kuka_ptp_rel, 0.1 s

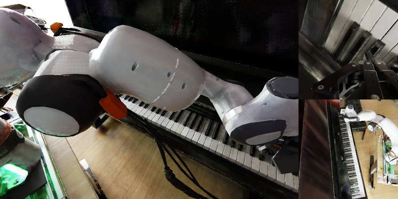R joints -41 74 2 -50 -4 151 -87, 682 -571 28, 34 -29 -89, -67 59 -45, 1. Camera 209 -469 530, 45 56 -70, 76 -65 -4

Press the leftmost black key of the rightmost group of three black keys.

PTP_REL {A1 0.01, A2 0.24, A3 0.00, A4 0.29, A5 0.00, A6 -0.06, A7 0.00}
GRIP(0.2)
